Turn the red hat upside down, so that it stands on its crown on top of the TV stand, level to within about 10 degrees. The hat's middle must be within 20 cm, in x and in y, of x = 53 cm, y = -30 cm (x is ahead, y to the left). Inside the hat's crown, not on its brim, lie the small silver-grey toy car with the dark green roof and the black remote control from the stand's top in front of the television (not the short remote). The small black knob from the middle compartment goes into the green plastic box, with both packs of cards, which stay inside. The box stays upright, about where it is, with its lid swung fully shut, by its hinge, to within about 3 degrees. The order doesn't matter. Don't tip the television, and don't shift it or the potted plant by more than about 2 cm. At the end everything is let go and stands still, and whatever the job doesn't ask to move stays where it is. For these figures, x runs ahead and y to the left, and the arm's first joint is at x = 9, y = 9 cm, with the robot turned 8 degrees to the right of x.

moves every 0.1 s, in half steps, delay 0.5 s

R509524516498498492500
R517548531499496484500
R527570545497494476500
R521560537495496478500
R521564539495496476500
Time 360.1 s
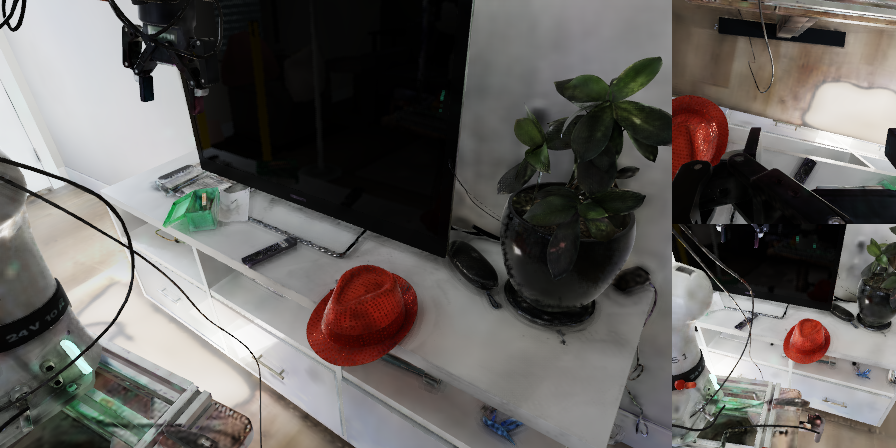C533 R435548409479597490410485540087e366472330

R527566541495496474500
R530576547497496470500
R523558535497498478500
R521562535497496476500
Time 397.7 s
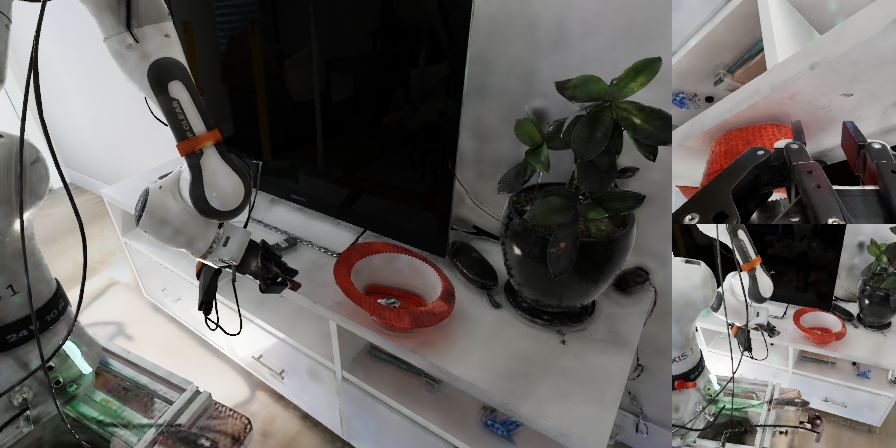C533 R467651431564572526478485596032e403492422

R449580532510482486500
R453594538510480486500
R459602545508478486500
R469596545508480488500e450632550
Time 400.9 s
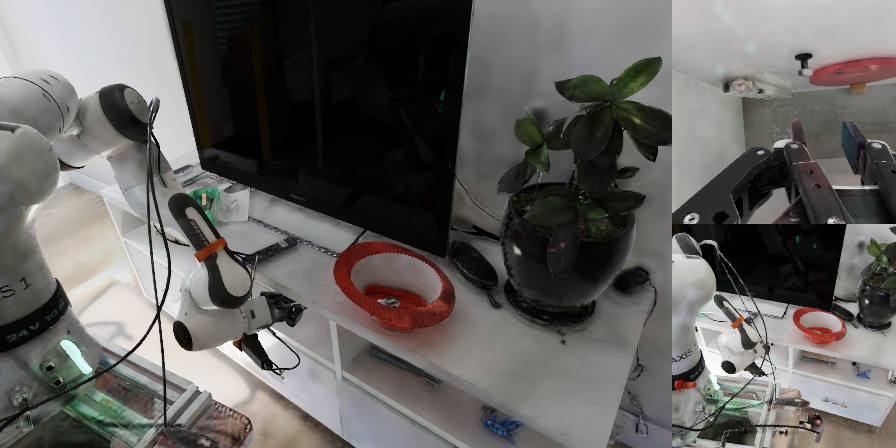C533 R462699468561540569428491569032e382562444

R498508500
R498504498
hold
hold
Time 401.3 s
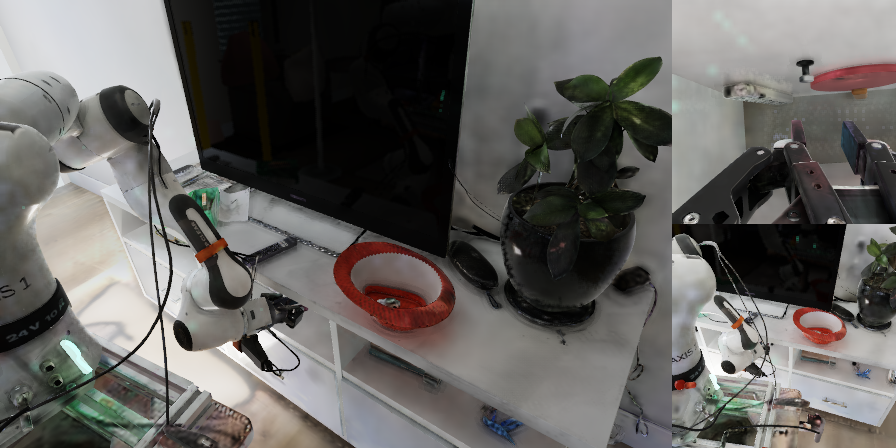C533 R462701468561541568429492570032e382562443

hold
hold
R513516518502496496500
R529536535504492492500
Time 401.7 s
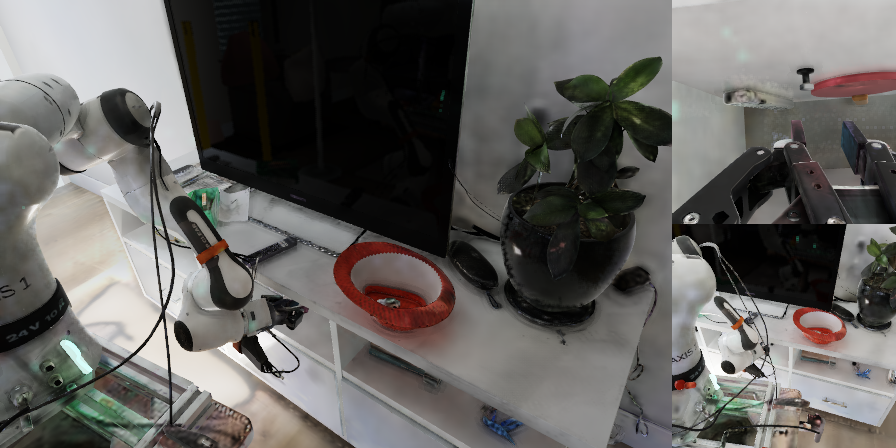C533 R462702468561542567429493570032e382564443

R535540539506492492500
R549552544506490488500
R553556544506490488500
R545548537506490490500
R543542535504492492500
R539536533504494494500
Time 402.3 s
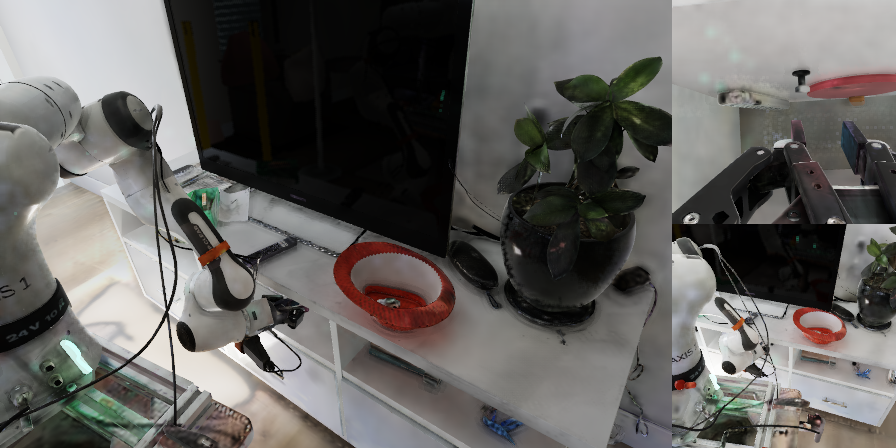C533 R463704471561540568427493568032e383566442

R529526527502496496500
R529522525
R525520523
R521520523
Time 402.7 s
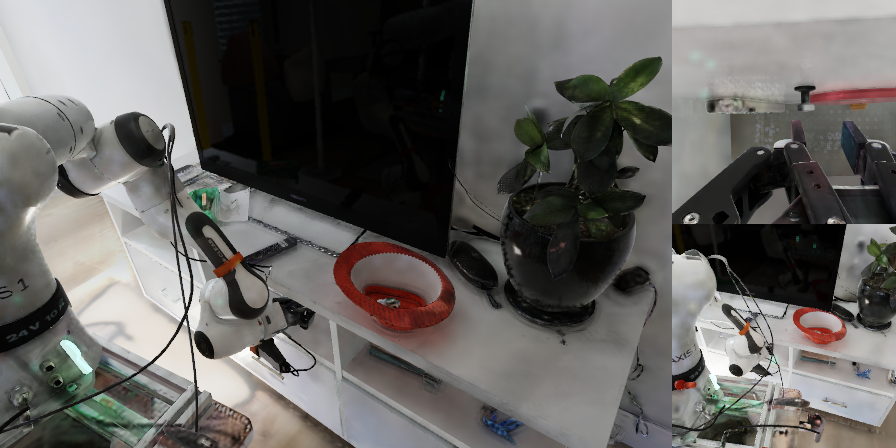C533 R468710477560536572424496565032e387575439

R517518519
R515516517
R514514514
R511514516
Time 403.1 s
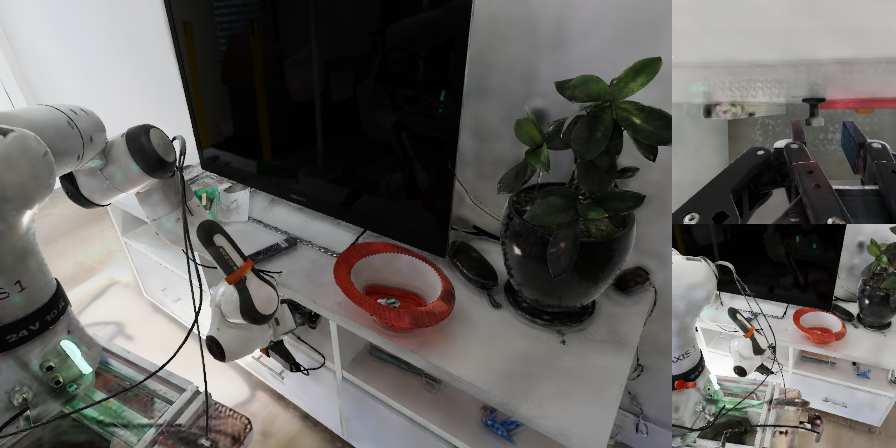C533 R473713480560533573424497565032e392579437

R511512516
R508512512
R506510506
R502510504
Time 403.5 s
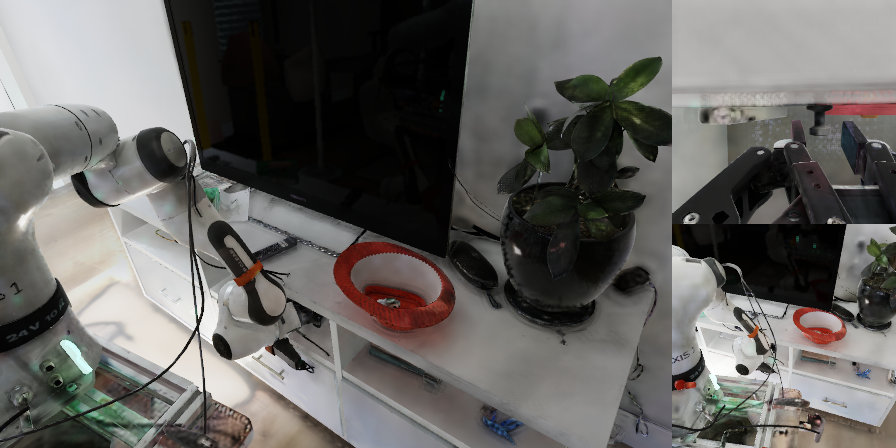C533 R476714483561533573424497565032e397580436

R500510502
R498510502
R498510502
R500508500500496502469
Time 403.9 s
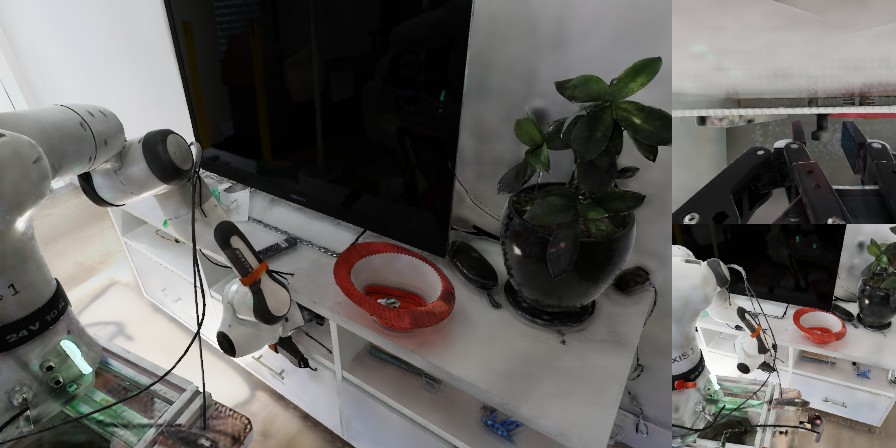C533 R477715485561533572424497565032e400580435

R502504500500498502469
R502500500500498500471
R500498500500500500481
R496498502500500500483
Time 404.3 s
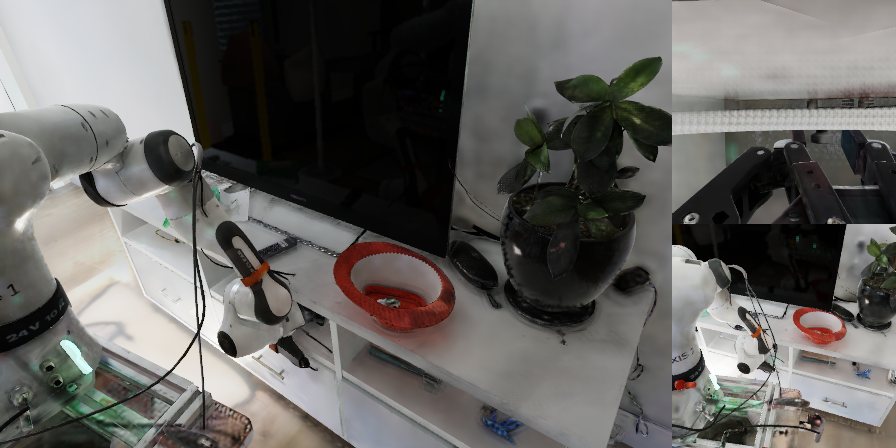C533 R477715485560533573424497564032e401580435

R496498502502500500483
R496498500500500500483
hold
hold
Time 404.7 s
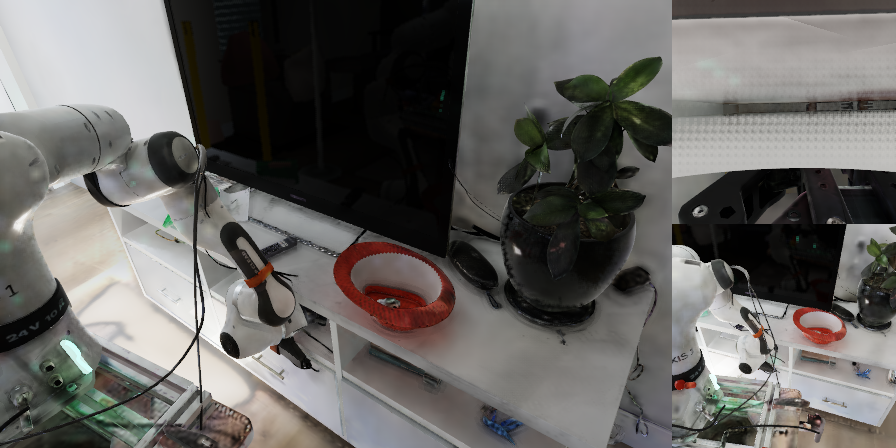C533 R478716485559534573423497564018e403580434

hold
hold
hold
hold
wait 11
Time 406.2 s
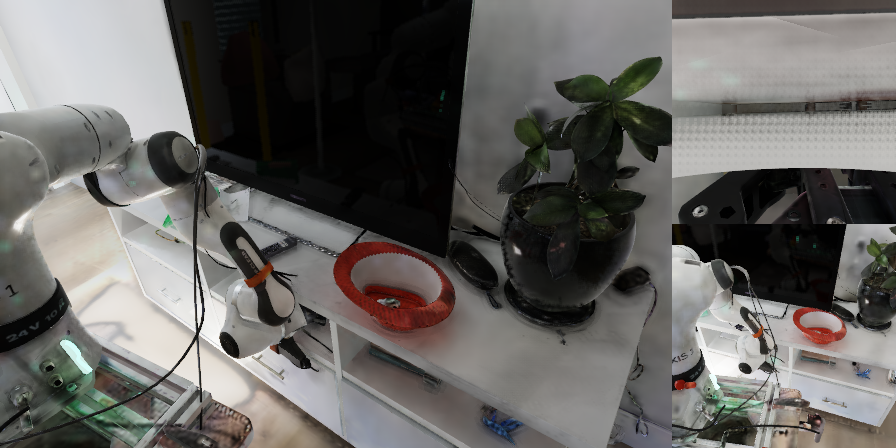C533 R477716485559534573423497563018e403580434

R491494484
R477492467
R458478451e433486522
R446466442e413478529
R451462454
R451450458
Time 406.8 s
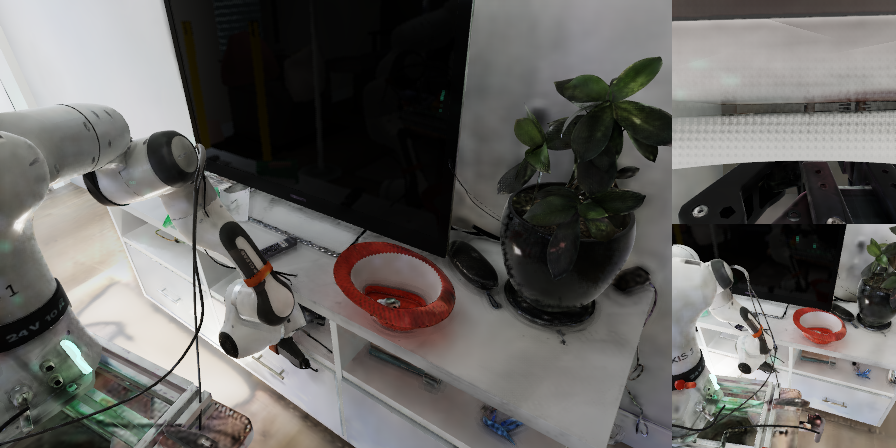C533 R477716485559534573423497563018e402580434

R457442457506502502490
R460434449506506504490e435452524
R471444461506506504490e447460518
R454432450508514512490
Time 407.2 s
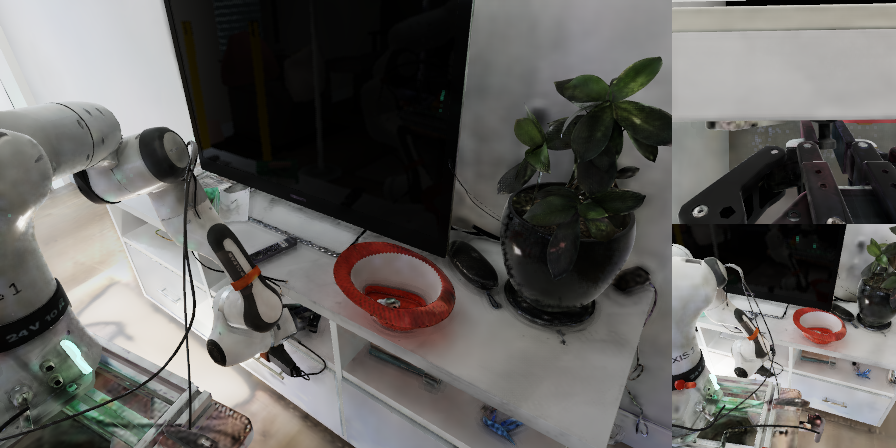C533 R471716477559535573423498564018e397578436

R440420440509522520490
R430406430511532526490
R428396426511540532490
R432382438513544534490
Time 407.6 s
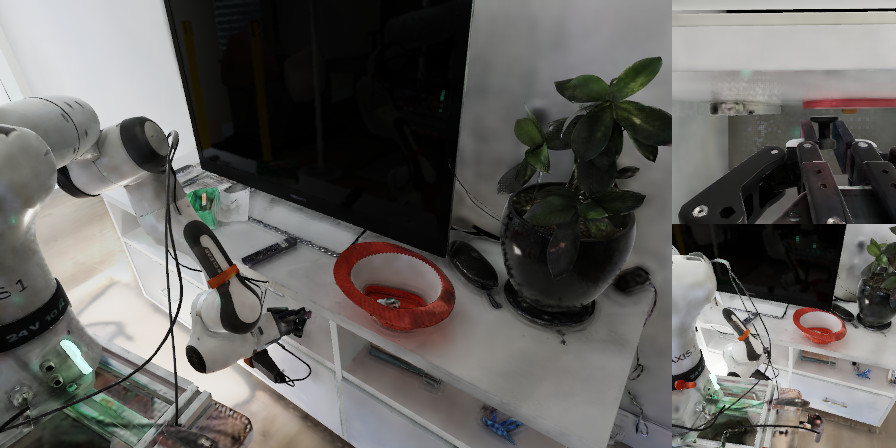C533 R463711470559535573423498564018e387574440

R440374448513546536490
R447368462511548538490
R453366472511550538490
R460366489511550538490
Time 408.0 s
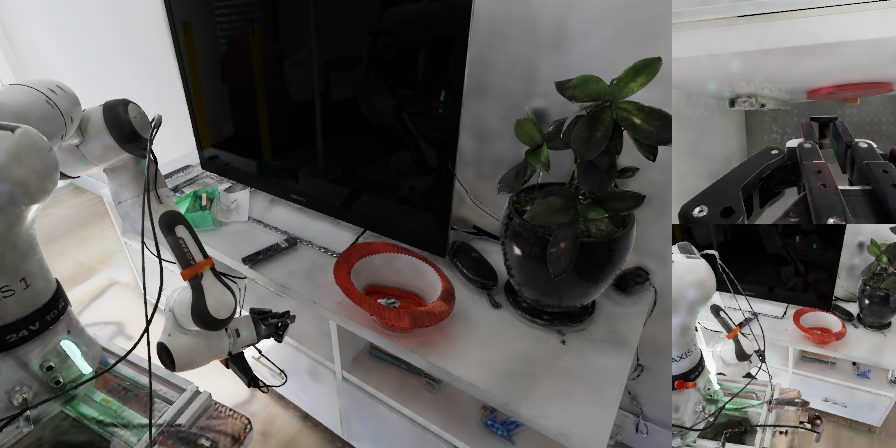C533 R452703459562540567430490571018e380564443

R466370499513552538490
R474382511515552539490
R479392521515552539490
R487404532517552539490
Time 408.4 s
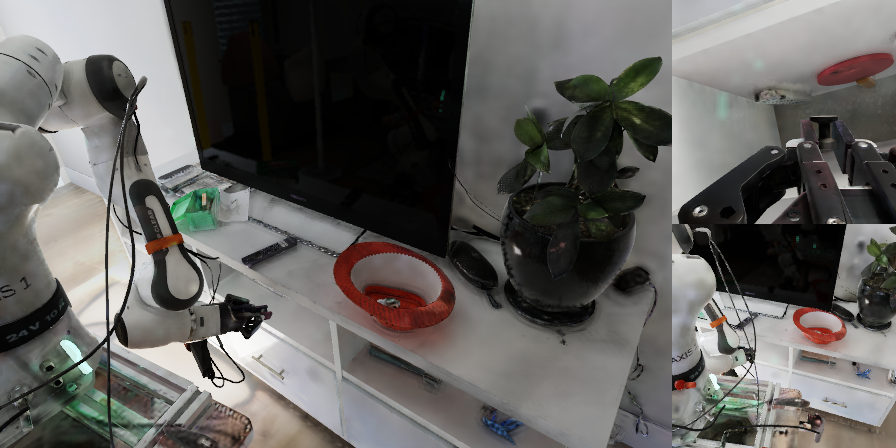C533 R441689451567548557447477582018e379543445

R491414540517552539490
R491420546519552537490
R490422548517550537490
R488424550517550535490
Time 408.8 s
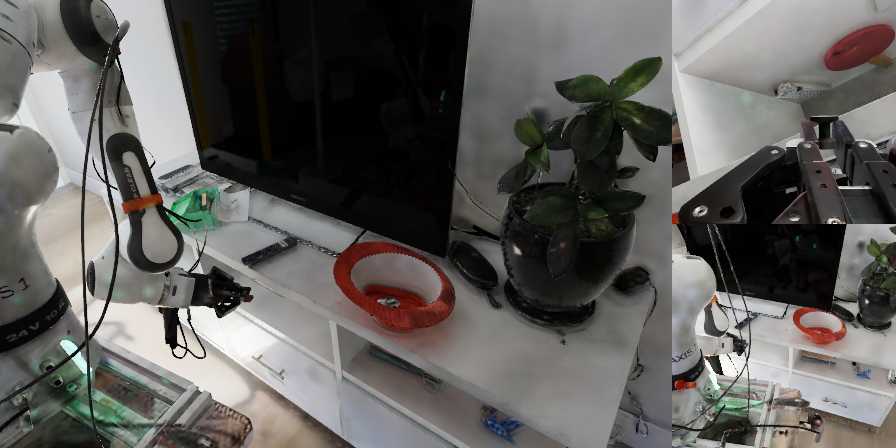C533 R433673450569558544471467590018e381518440

R488424552517548535490
R490424556517548535490
R490424558517546537490
R490428564517546537490
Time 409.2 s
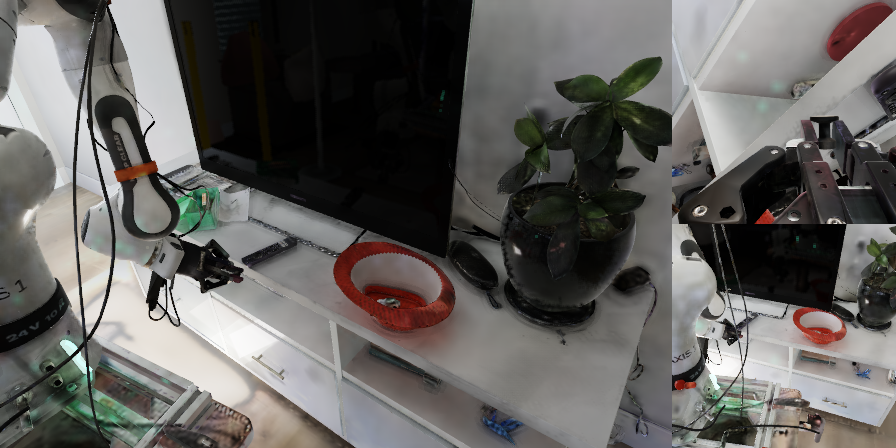C533 R429662455566568532499458591018e387501432

R488430572517546535490
R485438584517546535490
R479446593517544535490
R475456603519542533490
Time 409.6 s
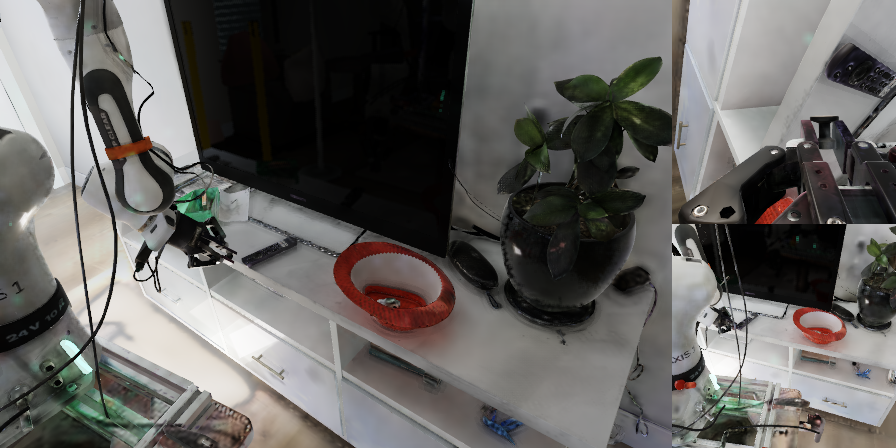C533 R425652460561576522527454585018e390490423

R474464609519540533490
R483474593515532525490
R485482598513530524490
R483488601513532522490
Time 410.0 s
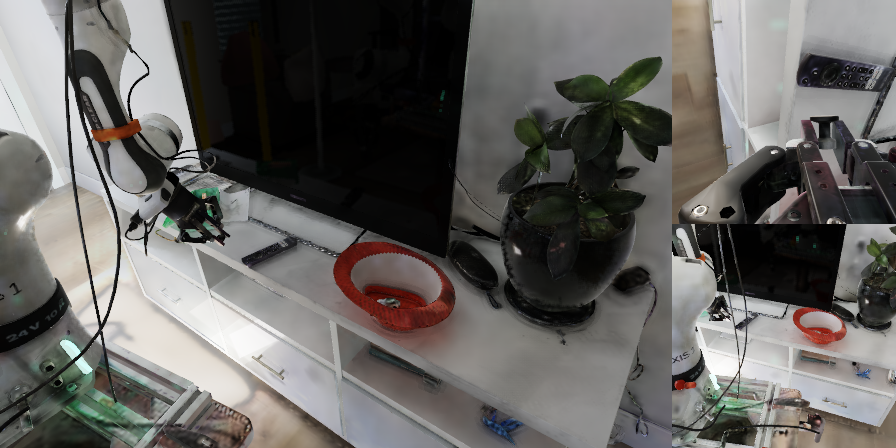C533 R421643467551585513553457573018e392483416

R480492607515532525490
R478502615515530523490e541536531
R478510617513530522490e549546540
R480516619511530522490
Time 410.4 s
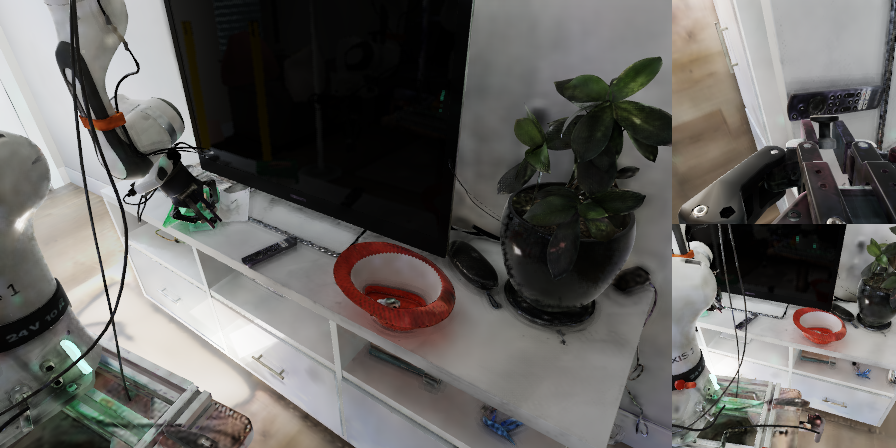C533 R414638478541591510571462559018e393482414

R495516598507526516490
R493518600508526514490
R489518604508528514490e549560542
R482516613507530516490e555566544
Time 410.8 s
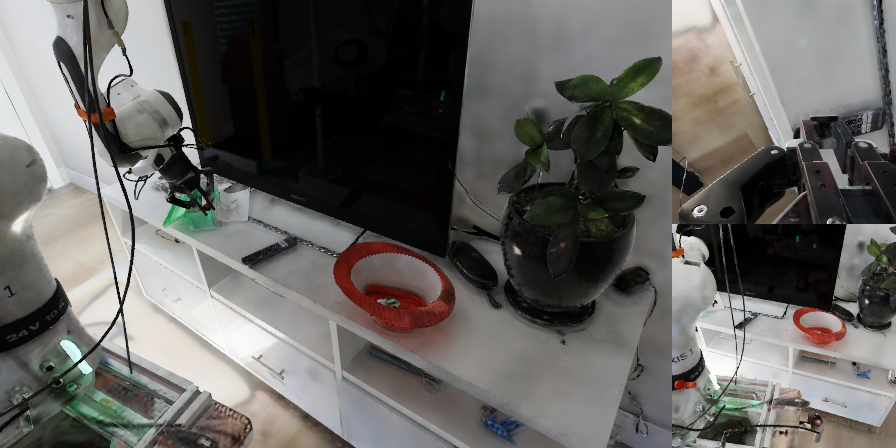C533 R407636489532594510582467547018e395483415

R493514598508528514490
R495518600509532516490
R491520602509534516490
R482520611507536518490e543578543
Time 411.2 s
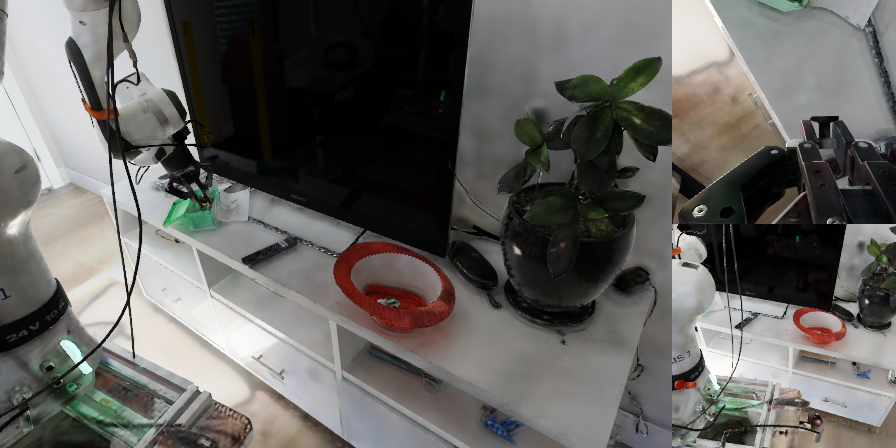C533 R402637500524596511589474538018e400487418

R489516596506532514490e545572537
R489518600507532516490
R493520606507534516490
R490522610509536516490
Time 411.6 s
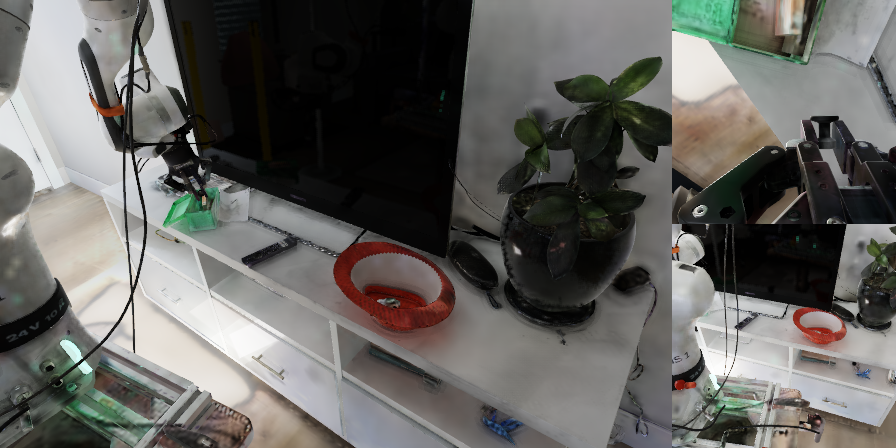C533 R397637511518598512593479530018e405493422

R493520596506534514490e527580537
R495520588506532514490e525578533
R499520580506530512490
R510518576506528510490
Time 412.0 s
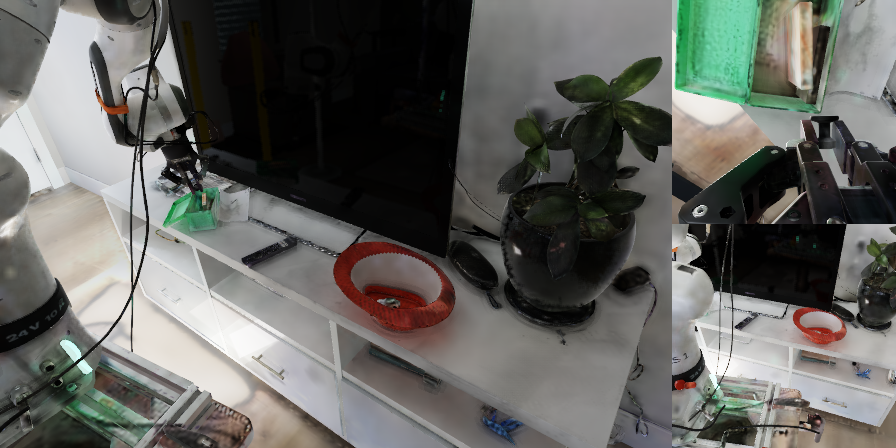C533 R391638522512598513597486521018e408500426

R514518566504526508490
R516518561504524508490
R516516553502522506490e517556517
R516516547502522506490e518554515
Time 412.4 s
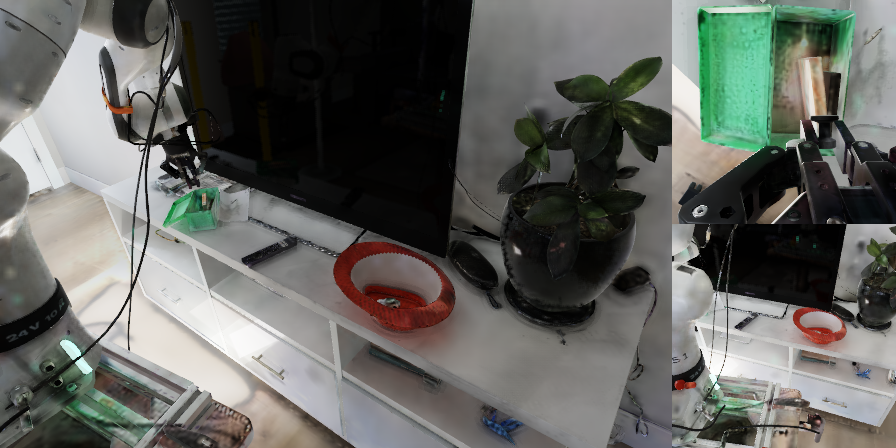C533 R385639532506599514599493512018e410507430

R519514545502522504490
R525516545502522504490
R527516543502520504490
R529516539502518502490
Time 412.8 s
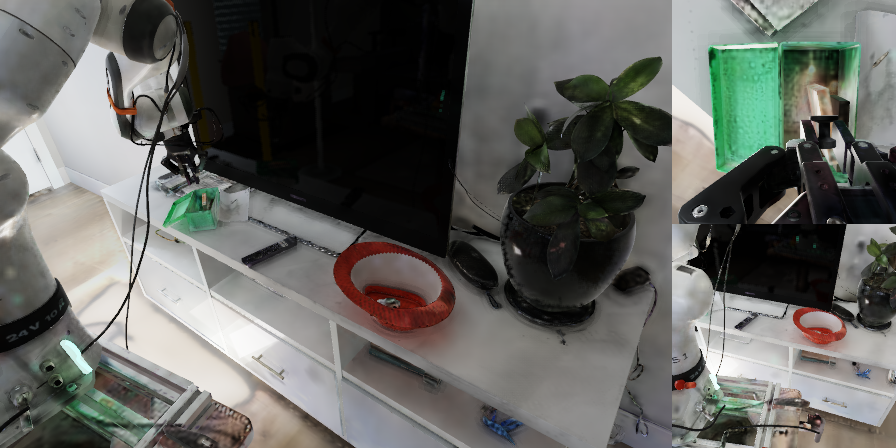C533 R383639538502599516600497506018e411512432

R529516531502518502490
R531514527500516500490
R531514523500516500490
R531512523500516500490
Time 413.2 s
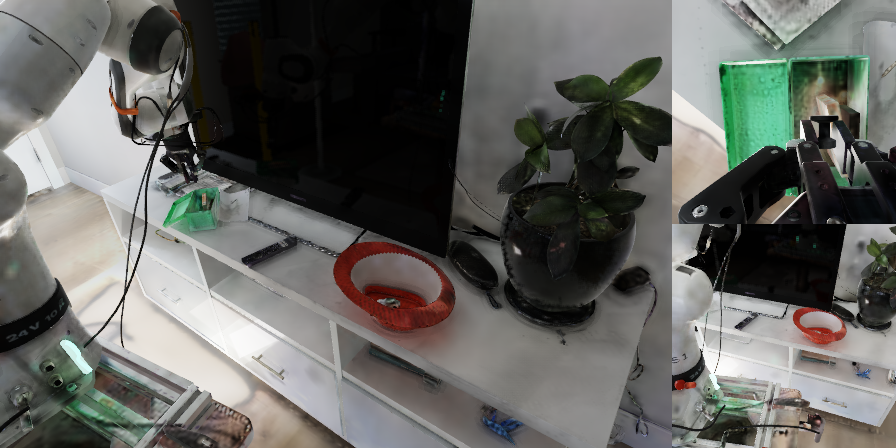C533 R381639541500599516600500503018e412516433

R531512521500516498490
R527510521502512498490
R522508515502508498490e508520502
R514506510e508514502
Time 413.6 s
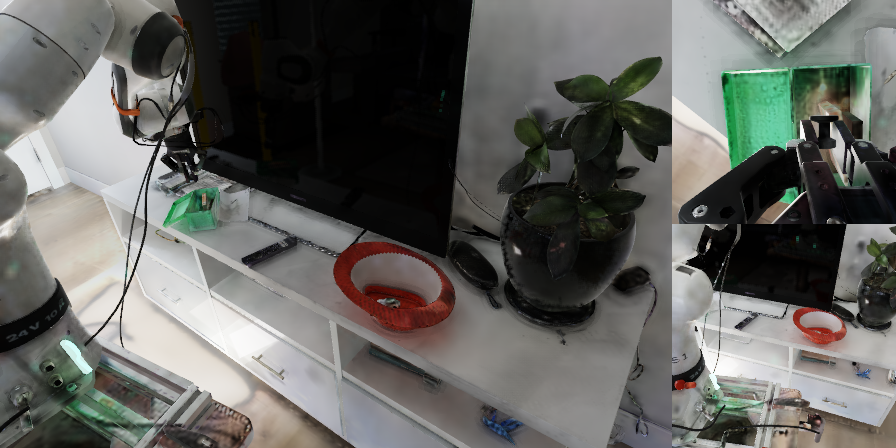C533 R380640543499599517600501502018e412518434

R506502504
hold
R496496498
R496494498
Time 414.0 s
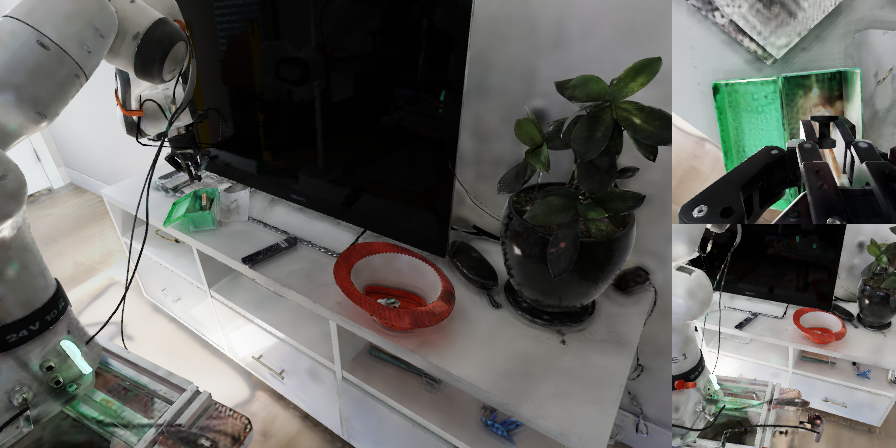C533 R383641545500599517600501497018e413520434

R498496496
R500498496
R502500496
R500500496
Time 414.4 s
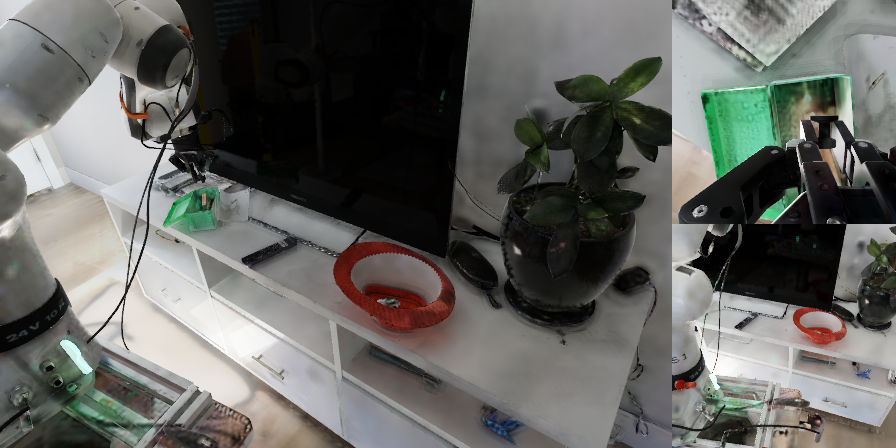C533 R385642546501598517600500495018e413521435

R500500496
R498500496
R498500496
R502526508
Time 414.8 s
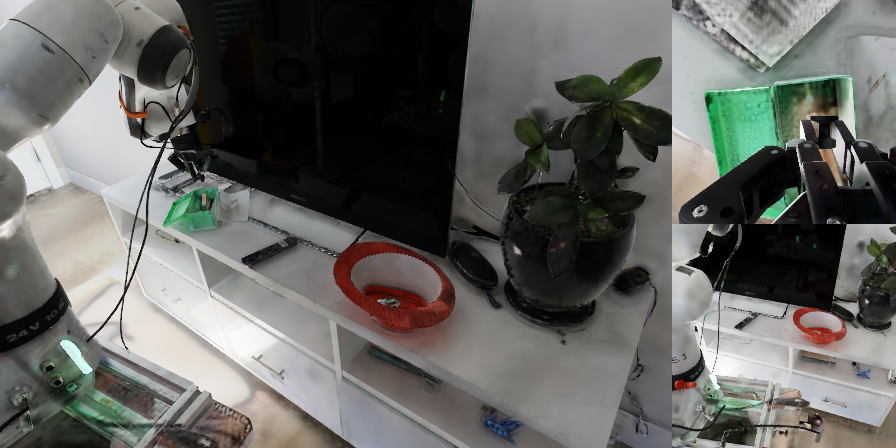C533 R384641546501598518600500495018e414521435

R503550522500496500490
R505568528
R507578536500494500490
R505562534502494500490
R503556532502494498490
R503546528504494498490e492560514
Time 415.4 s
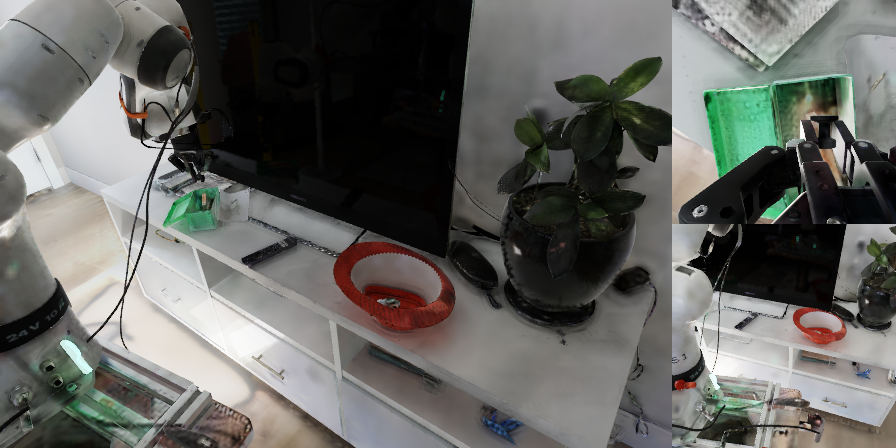C533 R384642546501599517600500495018e414522435

R503542526504494498490e494556512
R503532524
R501528520
R501524518
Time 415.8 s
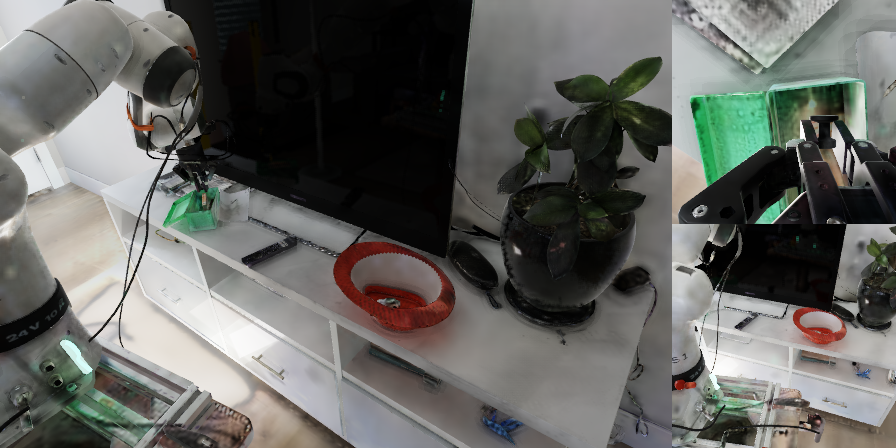C533 R385651547499599516600501495018e413530437

R501522516
R499524516
R499524516
R497524516e496540504
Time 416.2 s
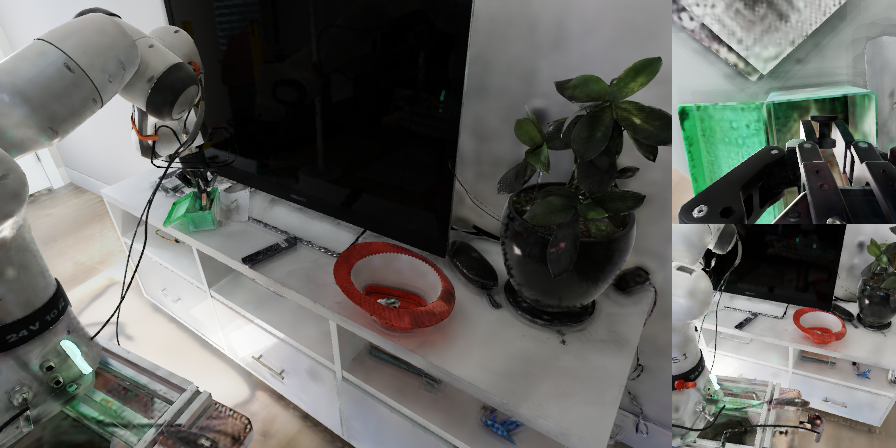C533 R385657548500599517600500497018e413535438

R497520518e498536504
R497514516
R502510514
R504508512
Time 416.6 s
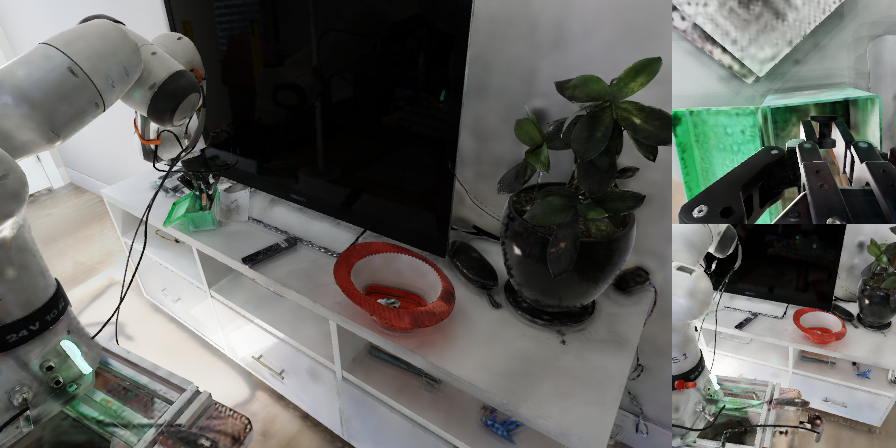C533 R385660548500599517600501496018e413538438

R504506510
R502504508500500500514
R500504506500498500508
R500504506500498498508
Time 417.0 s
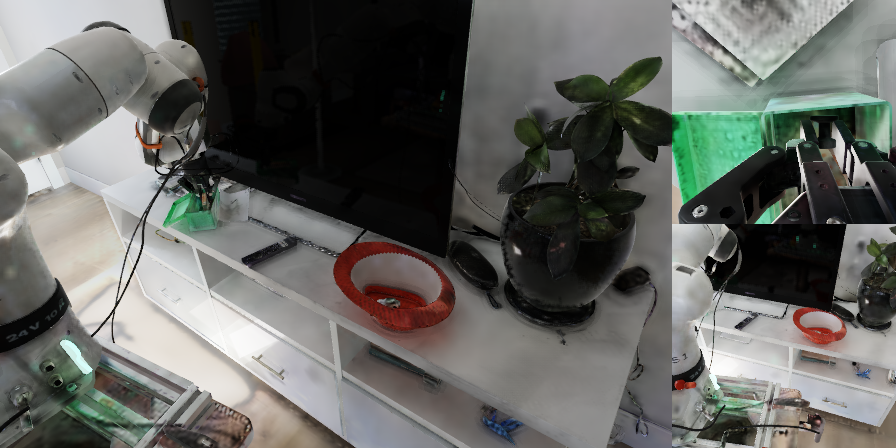C533 R385662549500599517600501498018e413541438

R500504504
Re502510500
Re502508498
hold
